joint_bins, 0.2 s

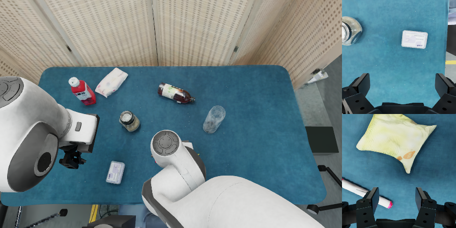R joints 14 -1 25 -157 1 156 77, 310 -5 84, 0 0 -100, -99 -11 0, 50. L joints 0 -42 -1 -154 1 112 46, 321 247 302, -1 2 -100, -100 4 2, 85. Camera 193 -20 870, 39 1 -92, 2 -100 0

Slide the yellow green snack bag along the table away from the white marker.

128 130 128 128 125 130 131 150 128 128 128 128 128 128 128 255
